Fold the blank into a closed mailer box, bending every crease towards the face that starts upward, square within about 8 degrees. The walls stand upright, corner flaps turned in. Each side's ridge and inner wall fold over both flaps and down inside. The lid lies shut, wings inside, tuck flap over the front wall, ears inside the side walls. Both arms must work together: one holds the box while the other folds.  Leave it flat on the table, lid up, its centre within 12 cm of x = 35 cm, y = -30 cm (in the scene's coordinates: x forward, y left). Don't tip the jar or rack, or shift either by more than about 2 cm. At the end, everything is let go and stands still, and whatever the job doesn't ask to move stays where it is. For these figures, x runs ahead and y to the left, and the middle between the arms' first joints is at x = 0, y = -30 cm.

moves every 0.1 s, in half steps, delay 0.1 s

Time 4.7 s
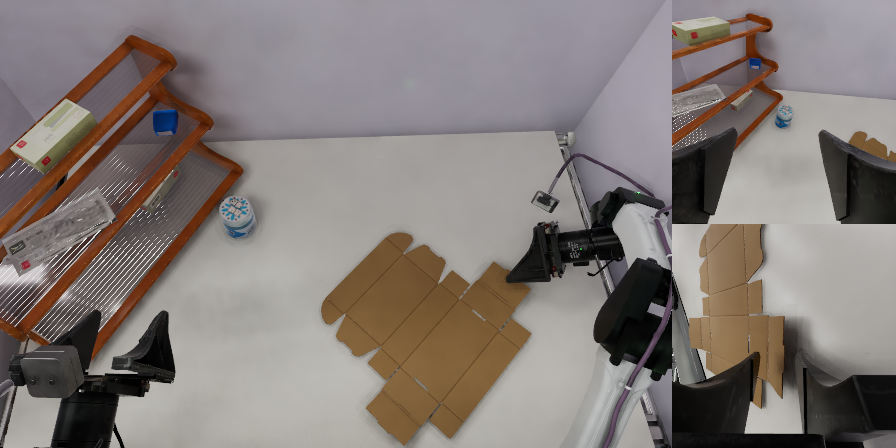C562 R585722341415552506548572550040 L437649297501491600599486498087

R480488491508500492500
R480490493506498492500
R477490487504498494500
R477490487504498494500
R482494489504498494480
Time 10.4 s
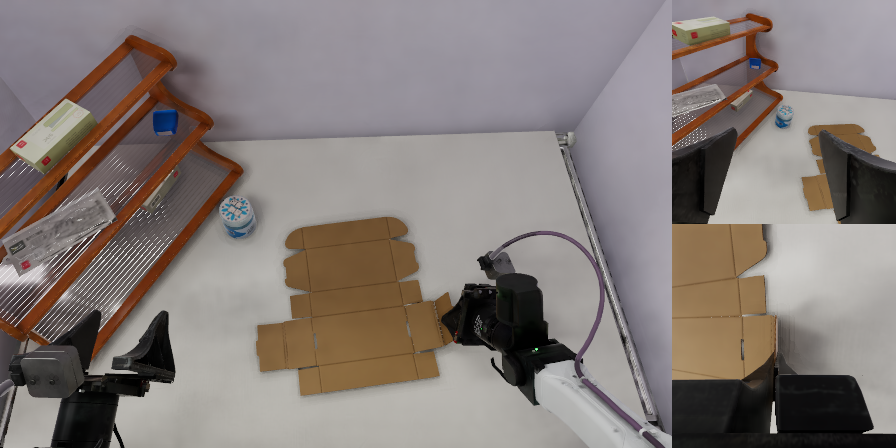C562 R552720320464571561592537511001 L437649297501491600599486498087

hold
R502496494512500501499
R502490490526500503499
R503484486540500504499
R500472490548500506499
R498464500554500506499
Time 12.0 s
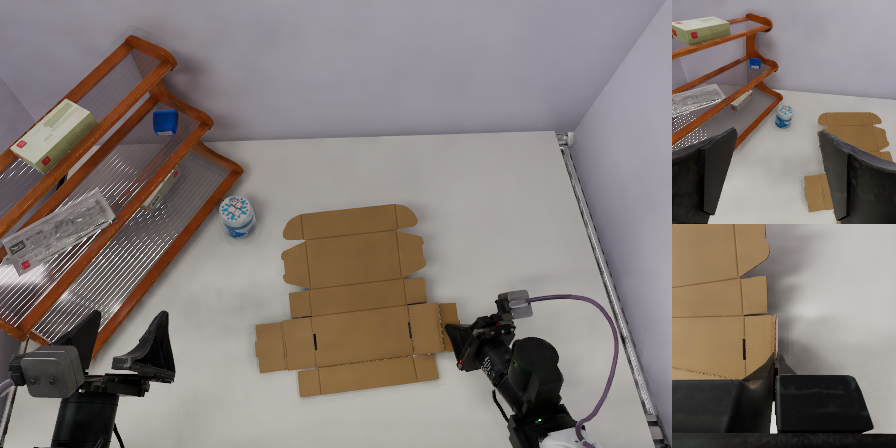C562 R552715316461541583590535525001 L437649297501491600599486498087

R504536492442500489499
R505540488440500489499
R507544484438500491499
R507532484436498491499
R505518488436498493499
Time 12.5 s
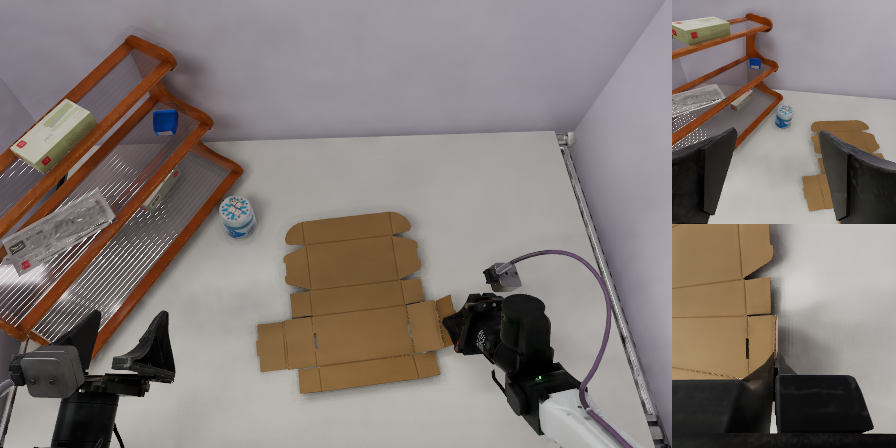C562 R552718318464563568592536515001 L437649297501491600599486498087

R502502492436498493499
R500498492436498493499
R503504480448498496499
R505508474450498496499
R505508472450498496499
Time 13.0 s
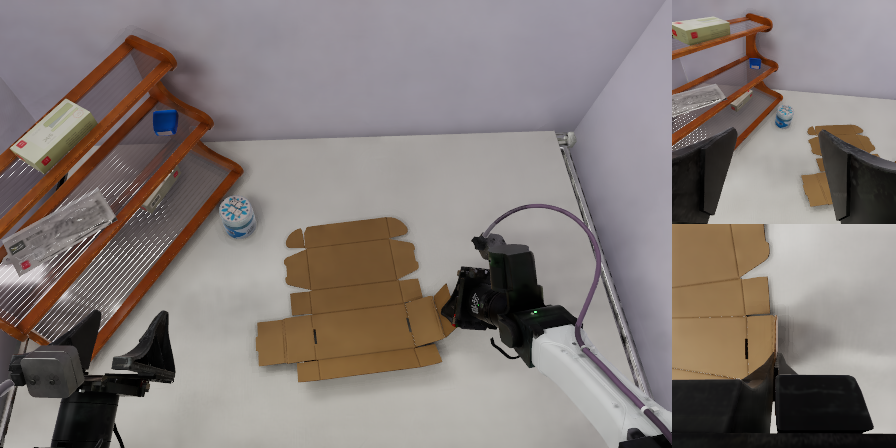C562 R551716322467581548594535505001 L437649297501491600599486498087

R503502482452498498499
R501498488452498498499
R503498484452500498499
R503496484452500496499
R503498478462500498499
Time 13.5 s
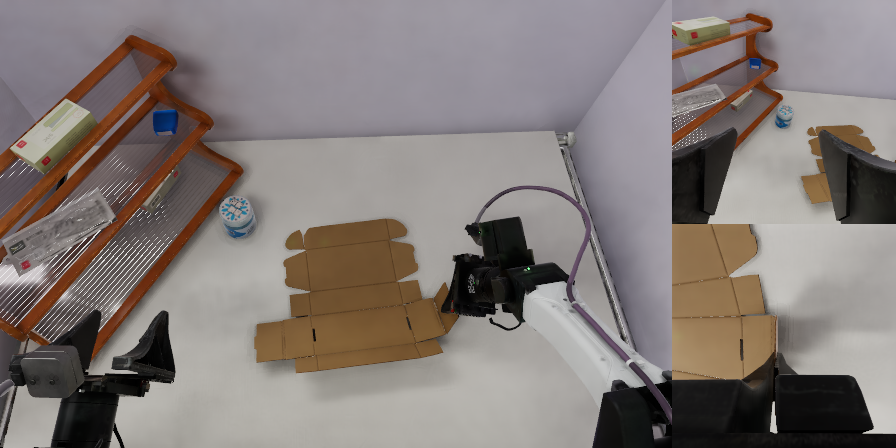C562 R551717324470591529595533497001 L437649297501491600599486498087

R505498472472500499499
R505498470480500501499
R503496476484500501499
R503496482486500501499
R503496484488500501499
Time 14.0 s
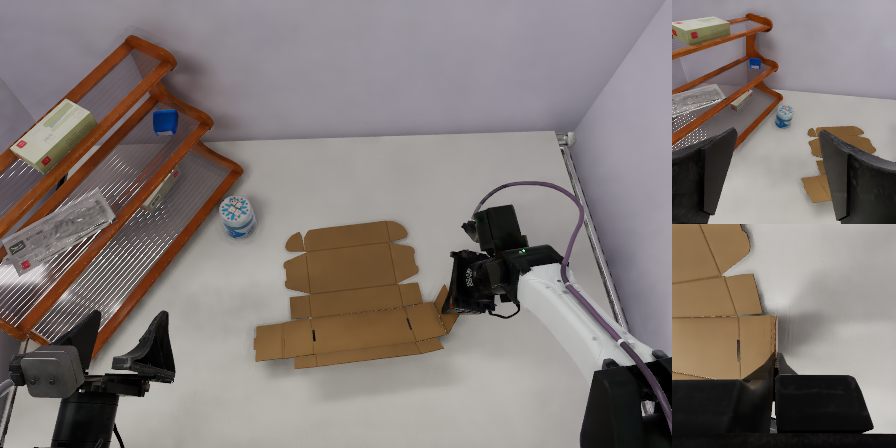C562 R551717323471594520595531495001 L437649297501491600599486498087

R501496488490500504499
R501500488492498502499
R498500492494498502499
R498500494
hold
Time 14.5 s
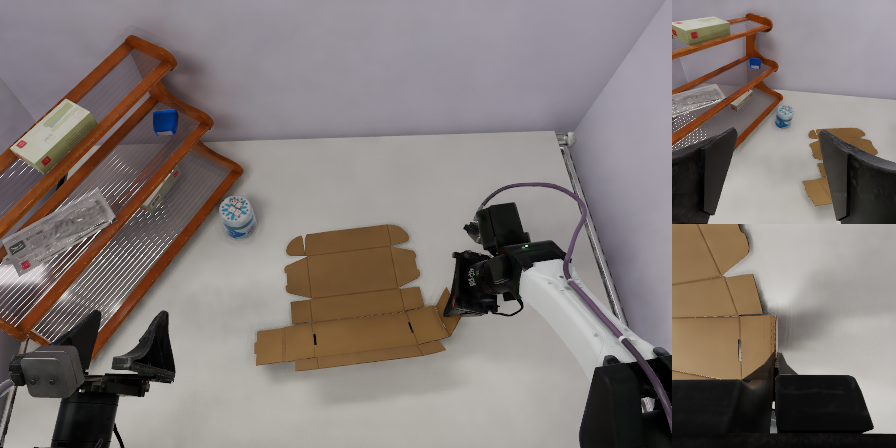C562 R552716322470594516595531492001 L437649297501491600599486498087

hold
hold
hold
R500498510486500497499
R499496516472500497499
R499496522458500494499 L511516513492512508495
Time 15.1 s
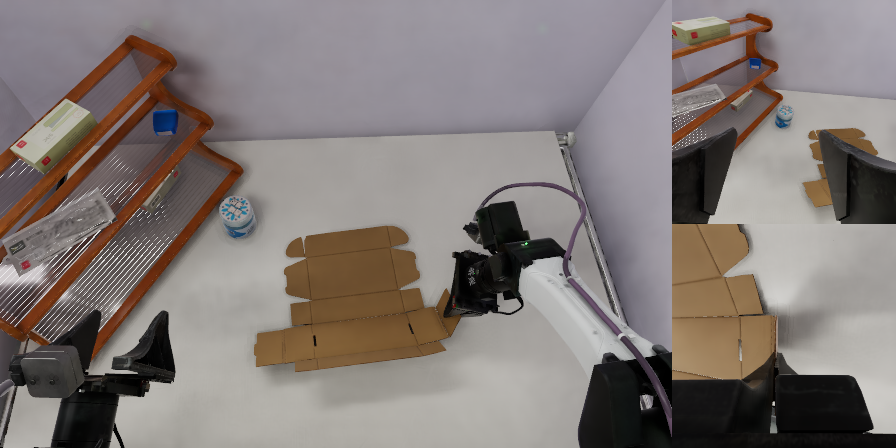C562 R552716323470595513595531491001 L437649297501491600599486498087

R502502510448500492499 L525532523483526513495
R502502494442498491499 L538546534477538519490
R505502486440500491499 L550554536473548525494
R507500482438500491499 L561546531473556525490
R507498480436500489499 L563534527477558525494
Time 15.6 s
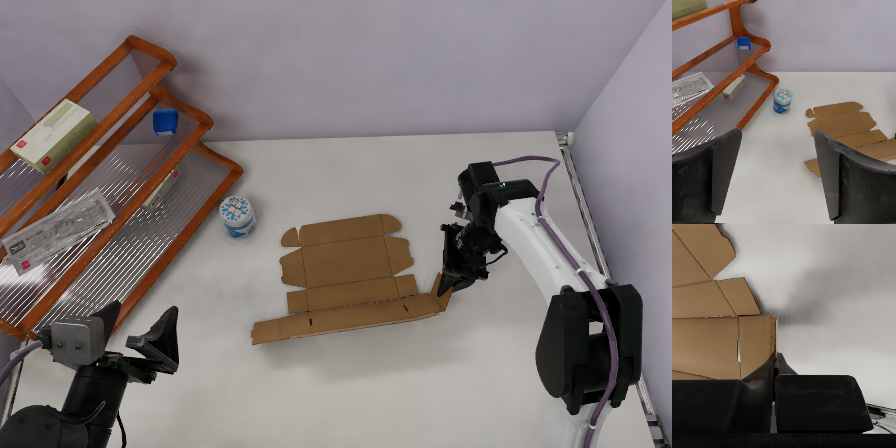C562 R550716331473595488595525484001 L440658303513506599599492488077

R509496474450500492499 L561522525481558523490
R510494464464498492499 L561518525483558523494
R512488453492500496499 L557520525483558523490
R512486457516498499499 L553520524483556523494
R512488459536500502499 L551522524483556523490
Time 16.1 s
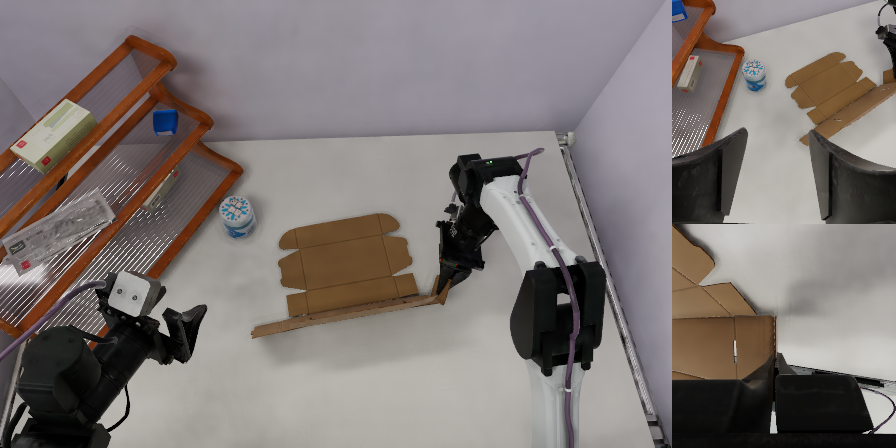C562 R550718332474592469596520480001 L448668309537526589593498462065

R509486470550498502499 L549524522483554523494
R504488492562498503499 L549522522485556523490
R504492506568500503499 L549524522483556523494
R502500508568500503499 L549530520481556521490
R502506506566500503499 L551532516479556521494
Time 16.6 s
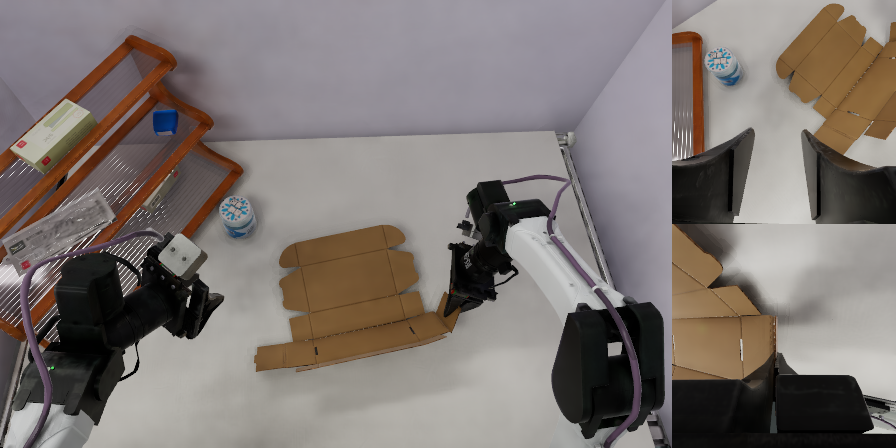C562 R552716321470595491595528485001 L455678318555549567577502436050

R502506510566500503499 L546534510489552512495
R499506512568500503499 L542534506498550502500
R499504516568502503499 L536534502504548494500
R499504518570502503499 L538530508506548490500
R497502522568502503499 L538526512509544488500
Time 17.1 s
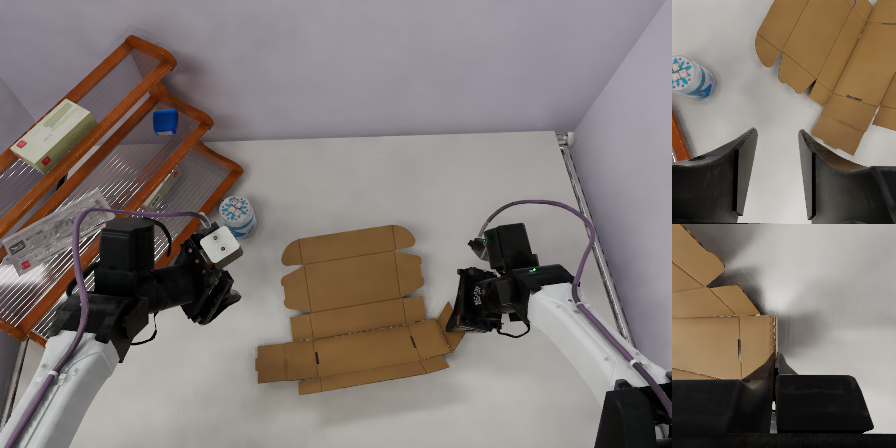C562 R553718315467592521593535495001 L461689321567559546557500418045

R497500524562502503499 L531518515511540486500
R497496528556502503499 L527500517515534487500
R497492530544502500499 L521484517515526487500
R497494526538504500499 L519478517515522487500
R497496524534504500499 L519478515513520487500
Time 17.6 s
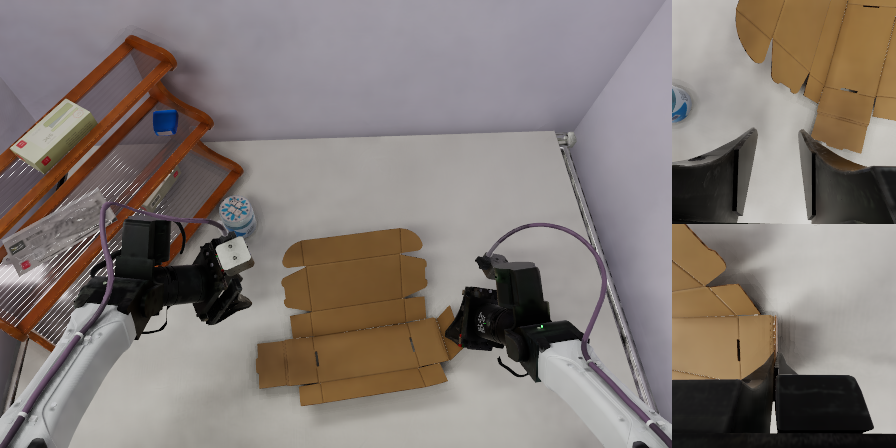C562 R553720314464583543593538504001 L465698322575557533542498409045

R499500516532504499499 L517484515511520486500
R499500512532504501499 L517488515511518488500
R499498514532504501499 L517490513509518488500
R499498514532504501499 L517488513509518488500
R499494514526504499499 L515482513509516488500
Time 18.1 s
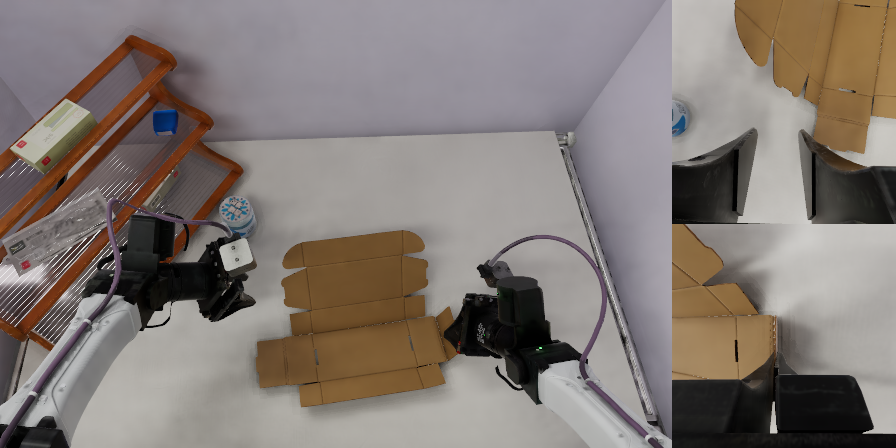C562 R553722314463577552592538509001 L466700324578555529536499407045

R499490516522504499499 L512478509509512488500
R499490514518504499499 L510474504507510488500
R499490512516504499499 L510474502506508490500
R500492508514504499499 L508474502504508490500
R500494508512504499499 L508474502504506490500
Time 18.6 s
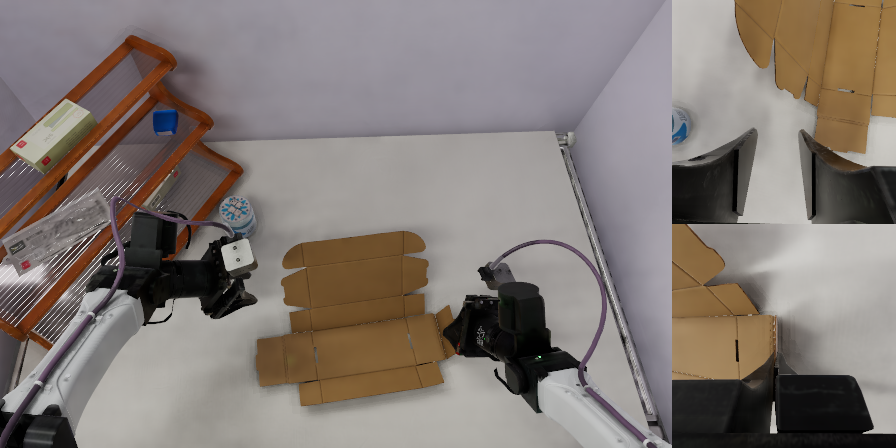C562 R553722315463574557592538511001 L467701325580554527532500405045

R502494508510504500499 L508476502504506490500
R502494508508502500499 L506488498500504494500
R502496506 L504494496
R500496504 L502498498
hold
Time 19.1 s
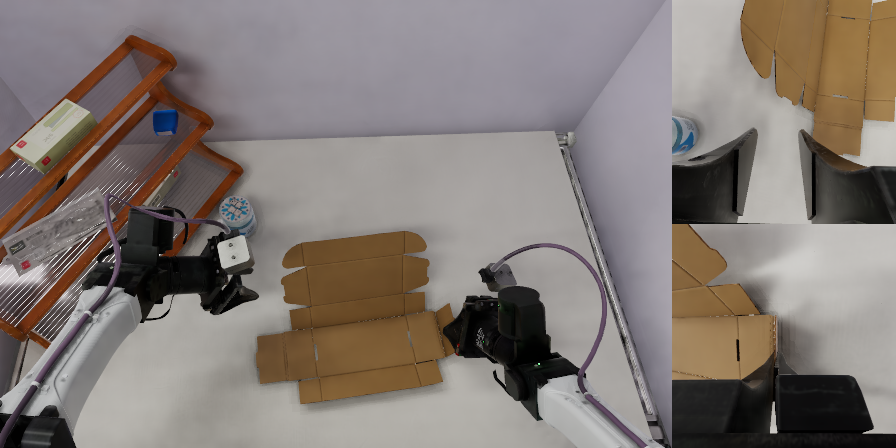C562 R553721316464571561592537512001 L468697326583549527530502405045

L500504496
L500504498
L500504498
hold
hold
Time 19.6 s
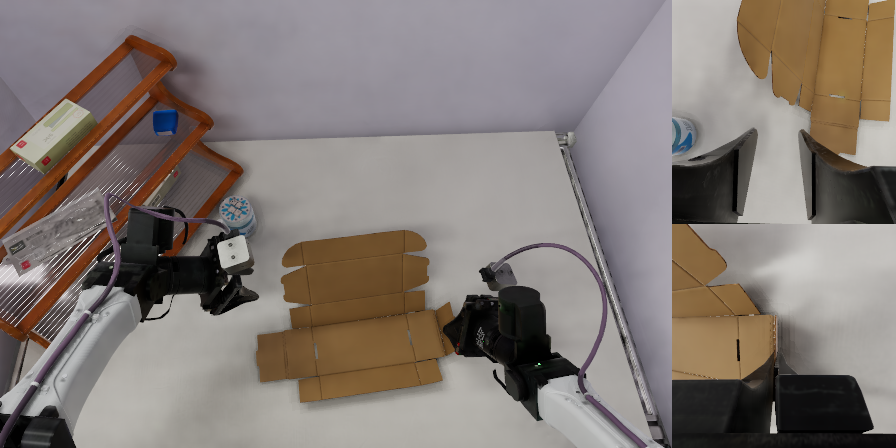C562 R553721316464570561592537512001 L468697325583550526529501404045

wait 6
L498504502
hold
L498504502
hold
hold
hold
R500504498 L504510504488496493500
R500506498 L512520507475492487500
R500508500 L518526511463490480506
R500510498 L523520515459488474506
R500510498 L527506515463490472508
R500508498 L527496513469490471500
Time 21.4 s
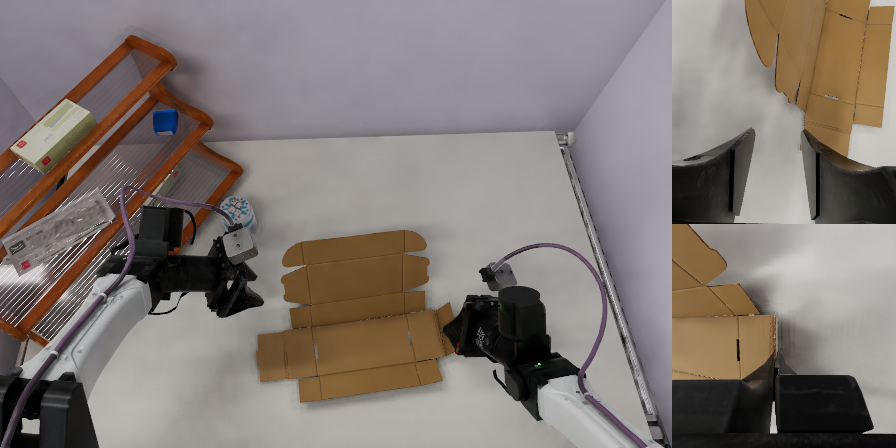C562 R553721316464570561592537512001 L469705326584551521535481408050

R500508498 L526490511473492473500
R500508500 L520482509483496477500
R500508500 L518482511485496479500
R500506500 L518482511487496479500
L517488513485496479500
